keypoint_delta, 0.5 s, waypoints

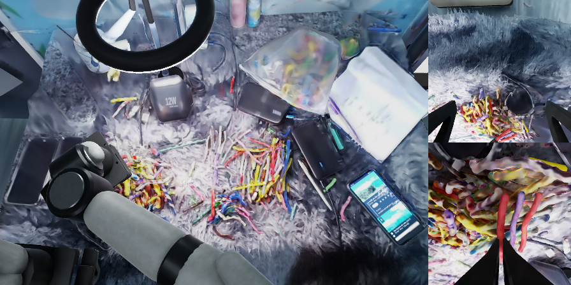R -222 611 200, 5 98 18, -58 -12 80, 3. L -253 529 10, 2 100 3, -100 2 8, 89. Camera 683, -4 92 39, 100 5 0

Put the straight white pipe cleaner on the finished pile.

R501500500507501490489497513 L501502498
